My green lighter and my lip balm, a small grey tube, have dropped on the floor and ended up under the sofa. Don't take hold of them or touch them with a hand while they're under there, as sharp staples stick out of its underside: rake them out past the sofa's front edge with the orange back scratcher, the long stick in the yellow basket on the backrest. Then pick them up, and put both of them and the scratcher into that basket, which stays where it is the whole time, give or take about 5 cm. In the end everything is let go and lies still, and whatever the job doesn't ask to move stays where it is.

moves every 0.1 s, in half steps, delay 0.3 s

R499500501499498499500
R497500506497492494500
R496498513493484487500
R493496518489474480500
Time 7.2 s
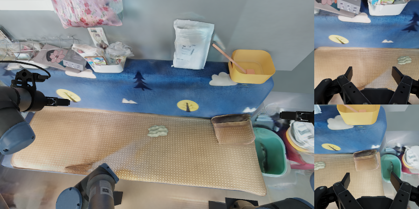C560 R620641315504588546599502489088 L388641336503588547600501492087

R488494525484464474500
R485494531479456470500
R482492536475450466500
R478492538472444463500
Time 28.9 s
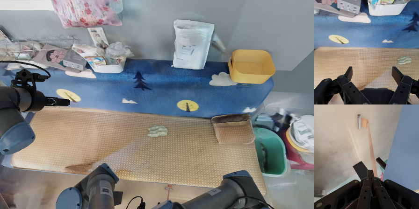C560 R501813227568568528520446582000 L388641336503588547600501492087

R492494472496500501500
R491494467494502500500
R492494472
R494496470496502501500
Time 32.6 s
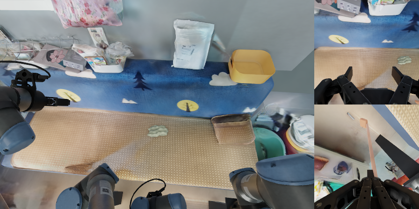C560 R510732219536589474586479547000 L388641336503588547600501492087

R530378508491534528500
R527380513492532530500
R528380518494532531500
R525380526495532530500
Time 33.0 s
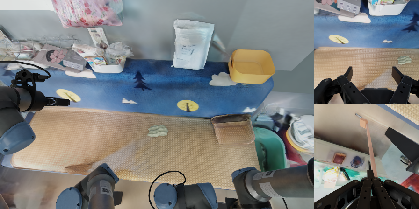C560 R515710220513592462596497527000 L388641336503588547600501492087

R523380530497534531500
R519380540499534528500
R519380546502534528500
R517384556504536527500
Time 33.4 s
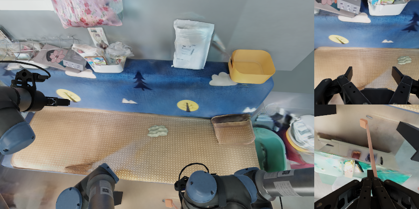C560 R519690223490591459598515509000 L388641336503588547600501492087

R519386560505536526500
R518388568508538523500
R520390573509538521500
R520394578510540519500
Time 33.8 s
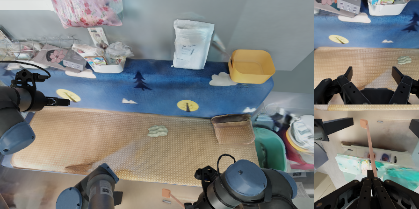C560 R522669232465587466594532488000 L388641336503588547600501492087

R521396580510540519500
R524398583510540516500
R527400585511542514500
R528402587511542512500
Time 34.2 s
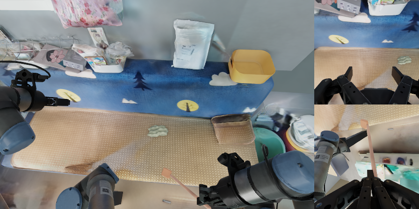C560 R526649245447583481583546469000 L388641336503588547600501492087

R529402588512542513500
R532404588511542512500
R536406590513542510500
R534418581510538507500
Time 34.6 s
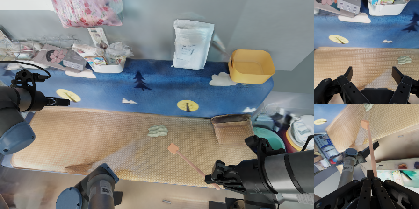C560 R530630261438578502568556452000 L388641336503588547600501492087

R531426573510534507500
R522450551507524504500
R515466533506516503500
R505488514503508500500
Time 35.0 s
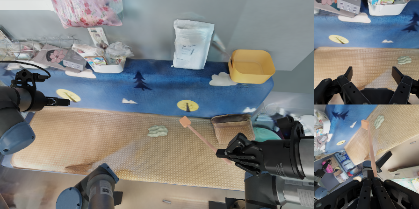C560 R537614277436573524550563441000 L388641336503588547600501492087

R501494507
hold
hold
hold
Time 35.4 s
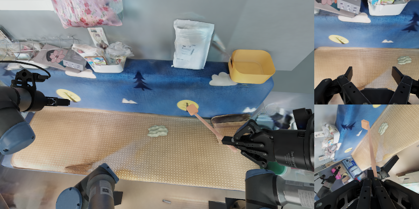C560 R539608282438571533543566439000 L388641336503588547600501492087

hold
R497500511499504499500
R491496545499520499500
R484492593500544497500
R483490644500568497500
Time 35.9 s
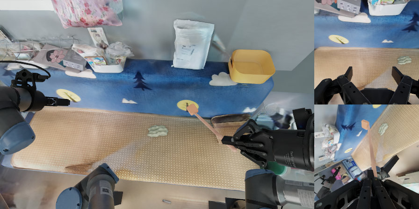C560 R539608283438571533543566439000 L388641336503588547600501492087

R491490687501584496500
R504494721504598499500
R525498742511606500500
R550506751518608502500
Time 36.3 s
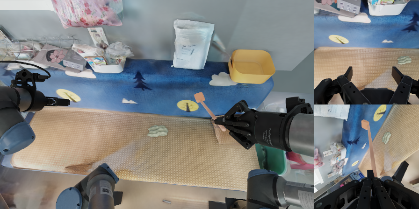C560 R537606306455572553519565427000 L388641336503588547600501492087

R574512750523606500500
R594520740527602502500
R607526716531594501500
R612532686533580499500
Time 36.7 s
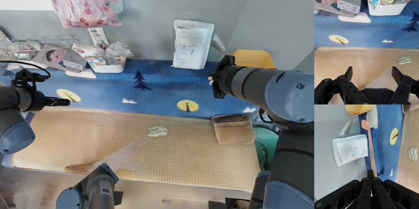C560 R542607345494567574476571434000 L388641336503588547600501492087

R603530648528566498500
R585526609523548498500
R554518565514530497500
R525510529507512499500
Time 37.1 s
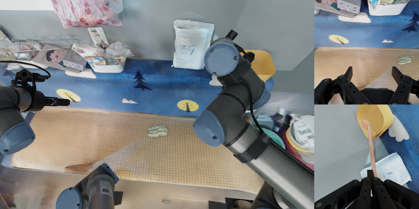C560 R561611383538553576448580471000 L388641336503588547600501492087

R507502507
hold
hold
hold
